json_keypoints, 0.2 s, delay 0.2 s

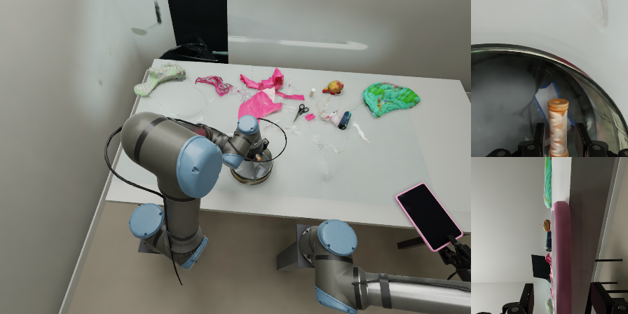R 76 -832 5, 91 42 0, 0 1 -100, 58. L 382 -55 24, 16 -19 -97, 62 -74 24, 32. Camera -175 11 1036, 47 3 -88, 8 -100 1
{"right": {"points": [-33.2, -882.1, 4.8, 75.9, -832.4, 44.0, 76.0, -832.0, -33.5]}, "left": {"points": [363.6, -32.8, 140.1, 398.4, -74.4, 30.0, 366.2, -36.0, 17.4]}}

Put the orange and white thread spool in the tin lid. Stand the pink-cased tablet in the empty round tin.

{"right": {"points": [-31.1, -881.8, 6.8, 77.8, -831.6, 44.3, 77.9, -831.3, -29.9]}, "left": {"points": [362.7, -32.7, 140.2, 396.8, -73.4, 29.8, 366.3, -36.9, 17.9]}}
